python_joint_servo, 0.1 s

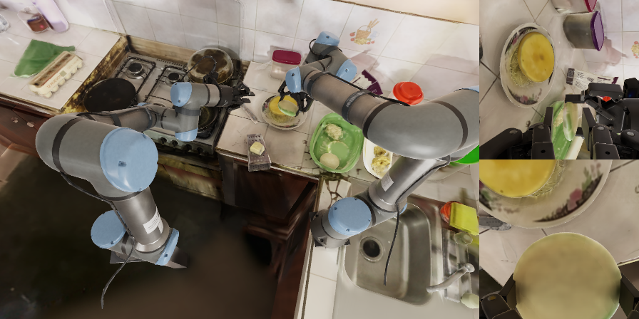R joints -71 -98 -106 -72 112 64, 473 -257 322, -22 32 -92, -74 -67 -6, 86. L joints -109 -104 -120 4 51 -63, 481 -92 400, 36 -78 -51, 22 -46 86, 30. Camera -186 -11 1160, 46 -3 -89, -6 -100 1
right.servo_j([-1.245, -1.719, -1.849, -1.259, 1.959, 1.112])
right.gripper.move(0.086)
left.servo_j([-1.898, -1.820, -2.094, 0.065, 0.897, -1.098])
left.gripper.move(0.030)

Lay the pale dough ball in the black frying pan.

right.servo_j([-1.200, -1.791, -1.767, -1.217, 2.056, 1.377])
right.gripper.move(0.085)
